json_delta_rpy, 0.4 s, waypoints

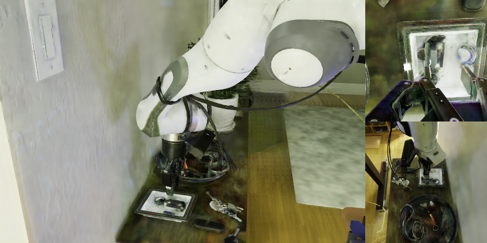R 591 -346 79, 5 0 -100, 14 99 1, 44. Camera 405 508 622, 17 -92 -36, -98 -18 0

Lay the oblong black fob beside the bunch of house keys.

{"arm": {"position": {"x": 12.1, "y": -3.8, "z": -4.3}, "rotation": {"roll": 0.0, "pitch": 3.0, "yaw": 4.5}}}
